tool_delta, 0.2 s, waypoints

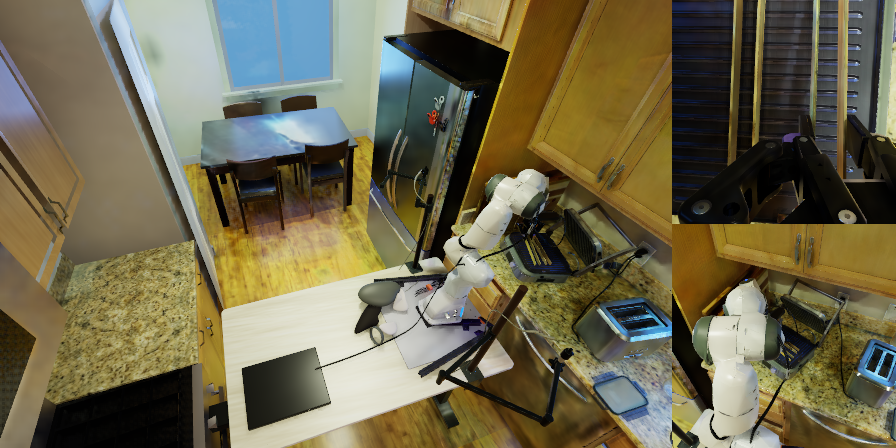R 1013 1263 1277, 6 96 -28, -100 6 -2, 25. Camera 1411, 0 67 74, 100 0 0

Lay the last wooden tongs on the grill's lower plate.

R499492530500499502475
